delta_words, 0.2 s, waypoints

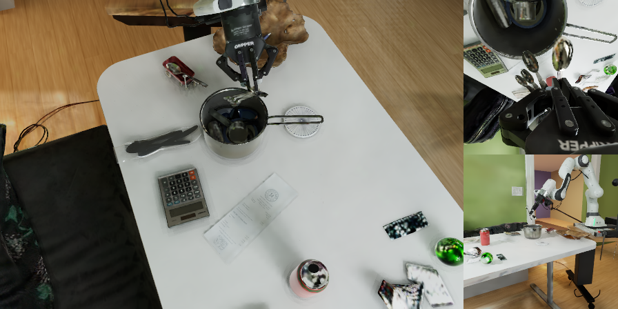R 52 595 465, 21 79 -57, 98 -21 7, 12. Camera 823, 1 89 46, 100 -1 0

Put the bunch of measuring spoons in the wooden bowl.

R left 4 up 4 away 4 cw 1 close 11
